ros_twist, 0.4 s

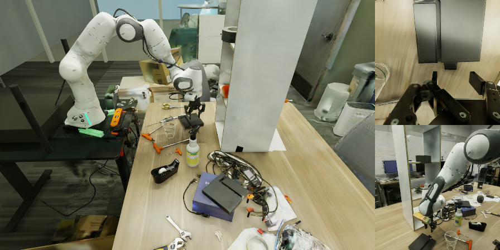R 613 138 98, 0 -1 -100, 95 31 0, 56. Camera 579 -1000 872, -1 80 -59, 100 1 0

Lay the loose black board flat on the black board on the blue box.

twist: {linear: {x: 0.021, y: -0.021, z: -0.092}, angular: {x: 0.00, y: 0.00, z: 0.00}}
gripper: {position: 0.056}
